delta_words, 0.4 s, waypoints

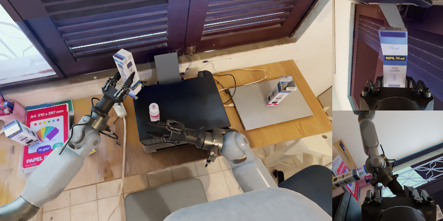R -57 693 264, -98 -10 17, 15 -93 33, 53. L -140 638 466, 55 -27 79, -77 21 61, 50. Camera 985, 0 90 43, 100 0 0

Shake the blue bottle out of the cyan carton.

R down 1 tipaway 0 close 1 L left 2 down 3 near 7 tipnear 4 tipright 3 close 4
